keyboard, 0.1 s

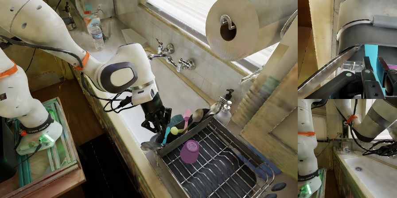R 56 572 319, 35 81 -47, 77 3 64, 14. Camera 934, 0 76 65, 100 0 0

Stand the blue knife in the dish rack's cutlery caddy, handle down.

> f1 x14
